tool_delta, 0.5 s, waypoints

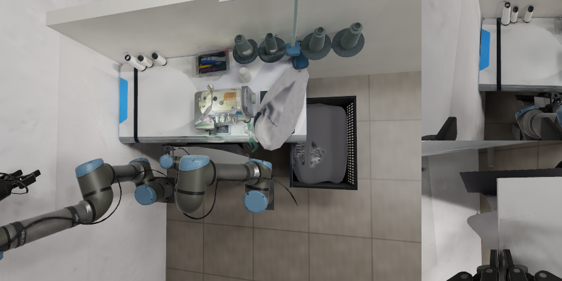R -731 1531 -66, -36 93 0, 93 36 0, 9. L -982 781 -85, -3 91 41, 100 3 2, 87. Camera 1666, -29 96 4, 96 29 0

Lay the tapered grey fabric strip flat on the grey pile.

R500488571500500500492 L500500500500500500501
